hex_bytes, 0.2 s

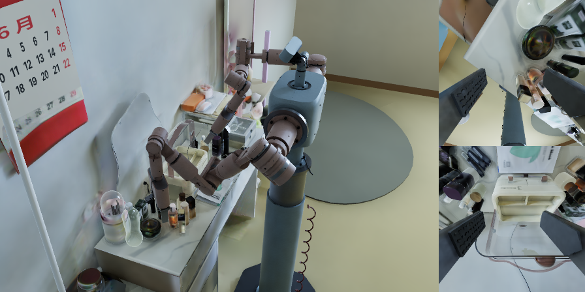R -41 1046 1612, -47 86 17, -34 0 -94, 82. L -232 1160 1219, 1 100 1, -37 -1 93, 82. Camera 1335, 0 56 83, 100 0 0

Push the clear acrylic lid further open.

75C8177FF7F27DF7E47D0800800800800800800033
